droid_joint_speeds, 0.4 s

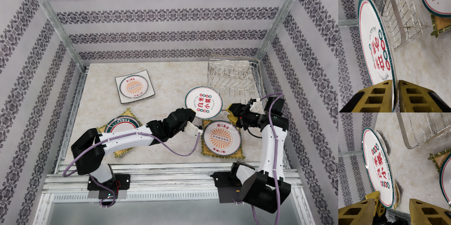R joints -25 58 52 -56 -57 32, 247 -261 220, 57 66 -50, -33 -37 -87, 37. L joints -61 93 63 2 -18 82, 261 -101 196, 66 -60 -45, -31 33 -89, 4. Camera -160 5 952, 49 0 -87, -2 -100 -1

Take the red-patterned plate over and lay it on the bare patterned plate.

[-0.49, 0.35, 0.34, -0.25, -0.14, -0.31, 0.76, -0.01, 0.00, -0.01, 0.01, -0.01, 0.00, 1.00]
